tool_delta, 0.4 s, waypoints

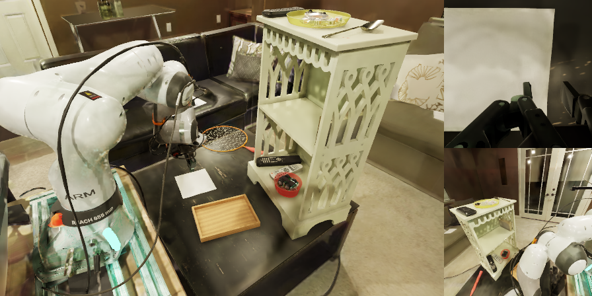R -171 866 1044, 0 100 0, -39 0 92, 37. Camera 908, -1 58 81, 100 1 0

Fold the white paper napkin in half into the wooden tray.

R502507532500500500501
